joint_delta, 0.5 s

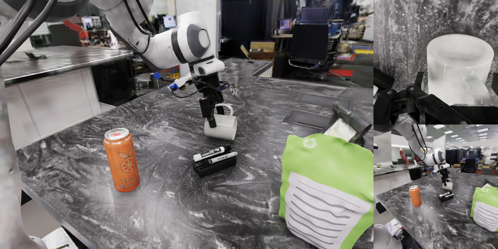R joints -16 13 23 -110 -24 121 91, 614 2 59, 5 -26 -96, 96 28 -3, 89. Camera 42 -375 402, 66 60 -46, 66 -75 -4

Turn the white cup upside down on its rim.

R592497486431230471755500
